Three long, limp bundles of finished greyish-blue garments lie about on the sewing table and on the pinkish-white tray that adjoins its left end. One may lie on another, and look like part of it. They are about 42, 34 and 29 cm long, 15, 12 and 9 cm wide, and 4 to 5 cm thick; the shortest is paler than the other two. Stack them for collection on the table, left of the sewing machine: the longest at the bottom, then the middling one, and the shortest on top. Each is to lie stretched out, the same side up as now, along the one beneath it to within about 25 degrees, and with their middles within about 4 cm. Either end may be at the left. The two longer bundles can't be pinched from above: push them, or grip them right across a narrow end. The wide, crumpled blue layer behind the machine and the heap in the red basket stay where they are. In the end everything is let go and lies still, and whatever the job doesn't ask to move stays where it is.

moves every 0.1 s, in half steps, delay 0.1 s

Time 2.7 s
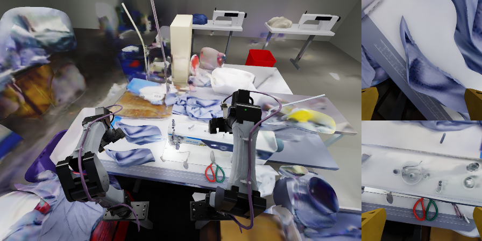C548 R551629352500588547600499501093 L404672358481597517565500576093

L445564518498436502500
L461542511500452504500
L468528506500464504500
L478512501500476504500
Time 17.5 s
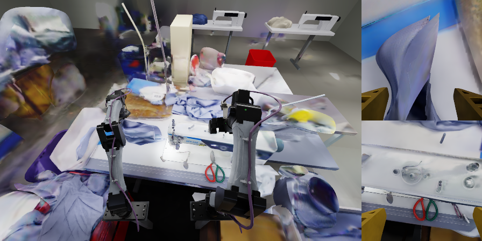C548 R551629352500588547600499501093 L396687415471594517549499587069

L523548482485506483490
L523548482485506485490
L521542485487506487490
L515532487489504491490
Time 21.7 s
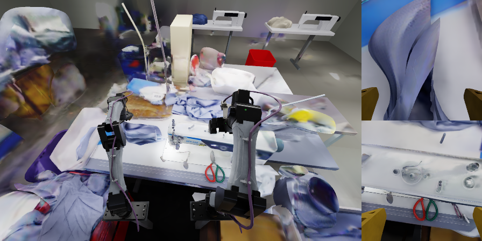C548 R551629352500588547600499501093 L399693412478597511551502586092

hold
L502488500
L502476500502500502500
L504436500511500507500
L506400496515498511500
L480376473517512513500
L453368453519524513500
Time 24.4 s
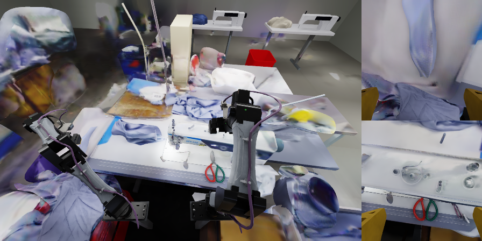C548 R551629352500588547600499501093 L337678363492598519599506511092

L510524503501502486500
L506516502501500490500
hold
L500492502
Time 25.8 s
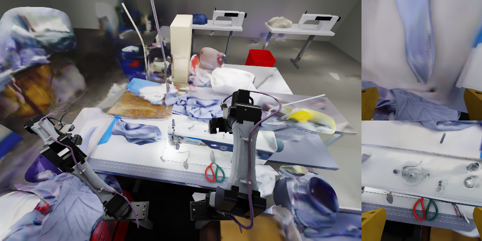C548 R551629352500588547600499501093 L335686365497599516599501512092

L497578508472492504500
L498560500478494503500
L497546492484494503500
L496544494488494503500
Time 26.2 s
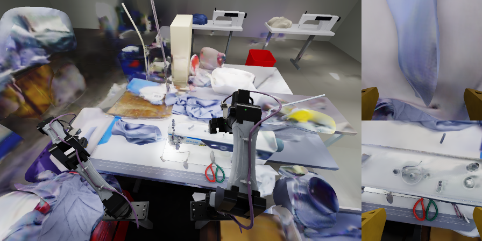C548 R551629352500588547600499501093 L336697367498600507599502512092

L496550496490494501500
L496554496490496501500
L494554498490496501500
L494548498492496503500
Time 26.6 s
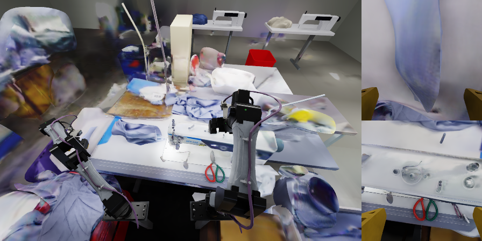C548 R551629352500588547600499501093 L336701366499600504599500513092

L492542501492496505500
L490536501494496504500
L494540498492496505500
L496540498492496503500
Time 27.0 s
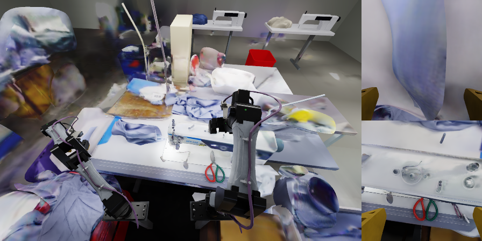C548 R551629352500588547600499501093 L336704366500600504599500513092

L496534498494498502500
L496532498492498503500
L496528498494498502500
L498526498494498502500
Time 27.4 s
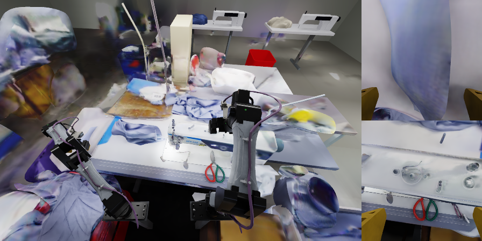C548 R551629352500588547600499501093 L336706366500600503599500513092

L496520498494498504500
L496518498494498504500
L500518498
L504518498
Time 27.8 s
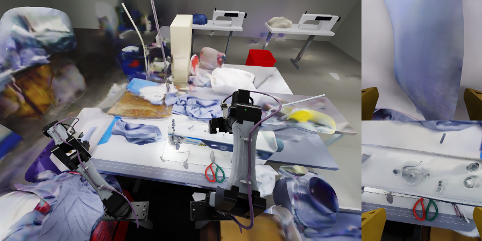C548 R551629352500588547600499501093 L334707366497600502599502514092

L506512500
L504504500
hold
hold
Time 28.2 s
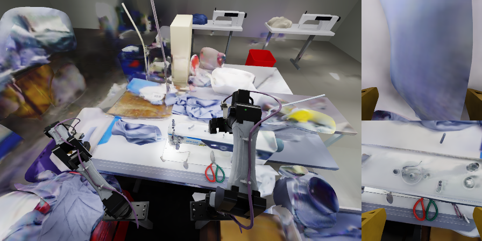C548 R551629352500588547600499501093 L335708366498600501599502514092

L504502502500500498460
L504500502500500498460
L504500502500500498460
L502498502502500498460
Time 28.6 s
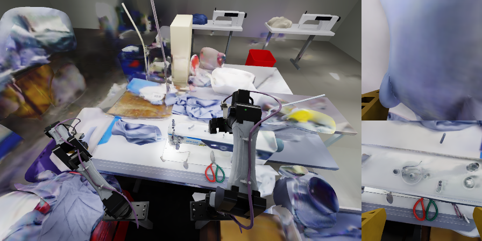C548 R551629352500588547600499501093 L335708366497600500599502514061

L502498500502500500460
L502498500502500500460
hold
hold
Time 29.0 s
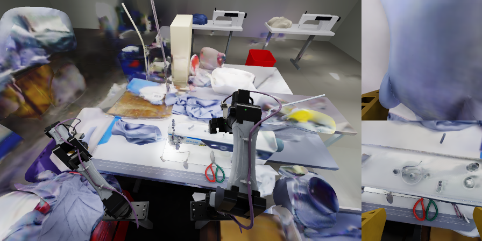C548 R551629352500588547600499501093 L335709366498600500599502515061

L502496500
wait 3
L502496500
hold
L504482502
L506470502502502504490
L514428505505504512490
L520388505505508518490
L529336508508510526490
L523290515514512535490
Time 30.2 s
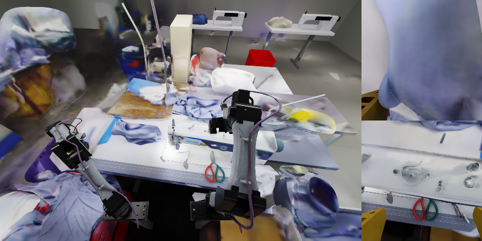C548 R551629352500588547600499501093 L339704366496600499599504512061

L527262512517512541490
L534256506517514543490
L558282500505530542490
L576310499495544540490
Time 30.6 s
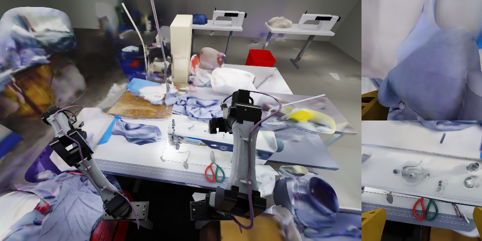C548 R551629352500588547600499501093 L344675371478597508597522505061

L594338502483562541490
L604352503477574542490
L610358501475580544490
L612356499475584546490
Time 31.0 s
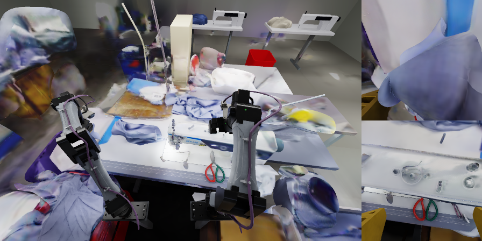C548 R551629352500588547600499501093 L362659376467594506589533467061

L612360497477584548490
L612364497477584548490
L616376496481578545490
L618386496485574541490
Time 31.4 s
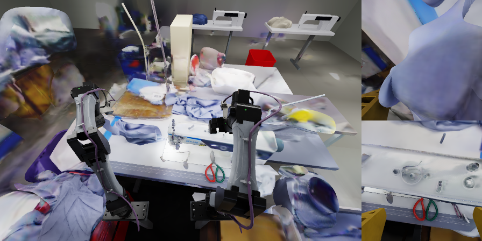C548 R551629352500588547600499501093 L385646381456589512557538428061

L626400498496562532490
L634408497505554522490
L638418499513546515490
L642428501517542511490
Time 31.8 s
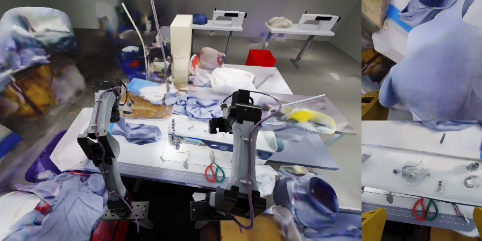C548 R551629352500588547600499501093 L410640386455586523526538411061

L643434505519540509490
L641438507520538507490
L629438509522534505490
L619436516524530502490
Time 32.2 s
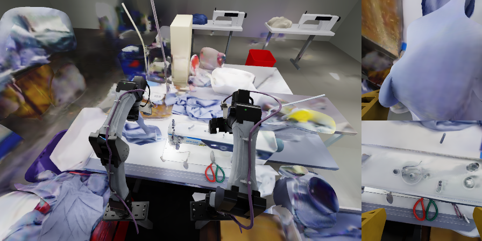C548 R551629352500588547600499501093 L438639388462585536501539408061

L596442522522524503490
L576456521518518503490
L543464513514512503490
L520462507514506503490
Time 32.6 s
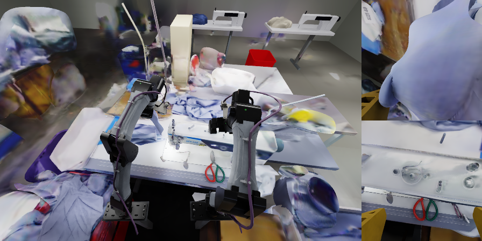C548 R551629352500588547600499501093 L456637392469584544488543410061

L500456504514502503490
L492452505516500501490
L488454503516498501490
L488456503514498503490
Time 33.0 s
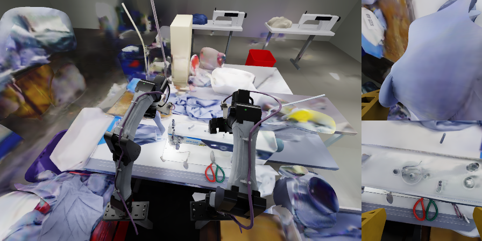C548 R551629352500588547600499501093 L457637392470584545487543411061

L488456503514498503490
L488456503514498503490
L490464501512500501490
L492474499508500501490
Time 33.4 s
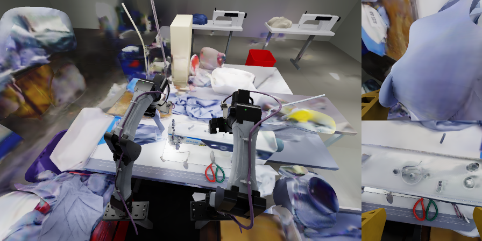C548 R551629352500588547600499501093 L457634392468582547488545412061

L494478498508500499490
L496480498508500499490
L496480498506500498490
L498482498506500498490
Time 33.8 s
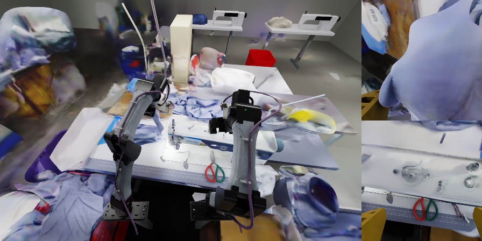C548 R551629352500588547600499501093 L456633392467582548487546412061

L498486498
L500488500
L500492500
hold
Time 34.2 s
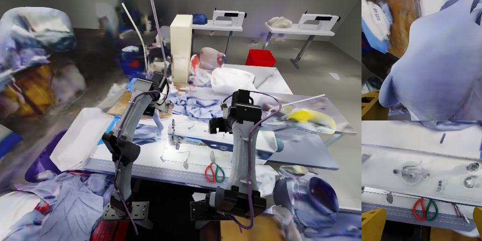C548 R551629352500588547600499501093 L456631392468581549487548413061

L502502504
L502504504
L502504504
L502504502
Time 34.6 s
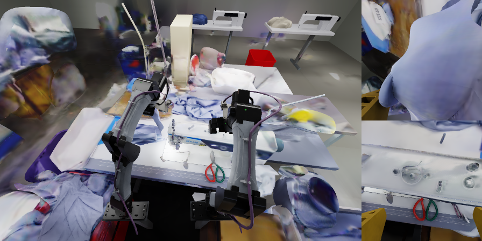C548 R551629352500588547600499501093 L456631392468581550487548413061

L500504502
L500504502
L500504502
L502504502
L502504502
L492508507500496498490
L483514511500490496490
L463526522501478492490
L440540532501464488490
